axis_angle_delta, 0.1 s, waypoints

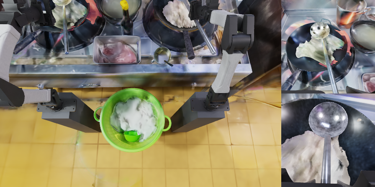R 549 -355 106, 76 25 -59, 31 -95 -1, 45. L 342 396 304, 77 -2 -64, -2 -100 0, 73. Camera -225 -29 985, 30 -1 -95, -1 -100 1

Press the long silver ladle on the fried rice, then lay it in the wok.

right position: 0.5 0.4 -0.5; rotation: 0.12 -0.92 0.37 0.5; gripper: 4.5
left position: 0.0 0.0 0.0
